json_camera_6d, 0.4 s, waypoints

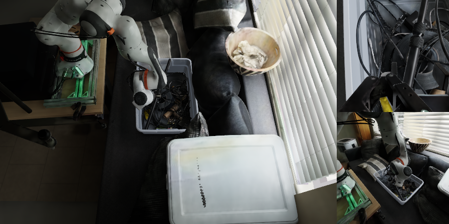R -104 -111 1489, 10 -13 99, 99 6 -10, 55. Camera 1149, 0 -45 -89
{"arm": {"position": [-0.104, -0.111, 1.489], "rotation": [0.044, -0.990, -0.133, 0.994, 0.057, -0.097], "gripper": 0.055}}

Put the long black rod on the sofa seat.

{"arm": {"position": [-0.073, -0.126, 1.589], "rotation": [0.226, -0.949, -0.221, 0.957, 0.259, -0.133], "gripper": 0.055}}
